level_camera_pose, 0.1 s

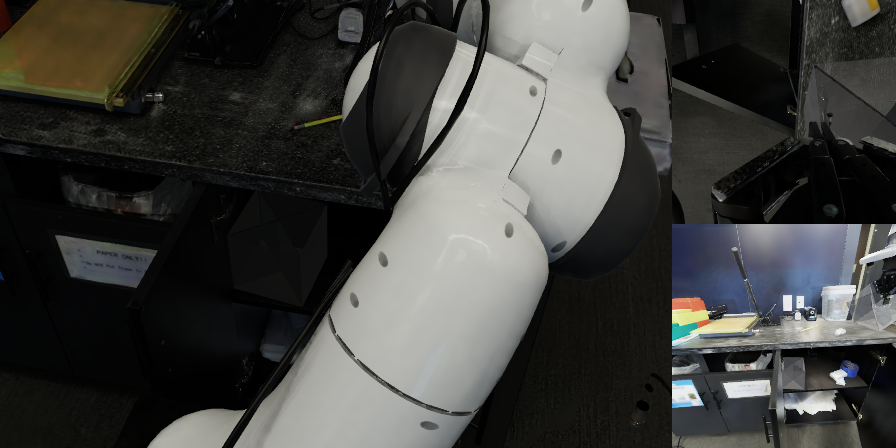R 224 676 875, 8 100 3, 15 -4 99, 4. Camera 1228, 0 71 71, 100 0 0
R556669469508600503515496599004

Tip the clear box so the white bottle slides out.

R558669472480597513522492597000
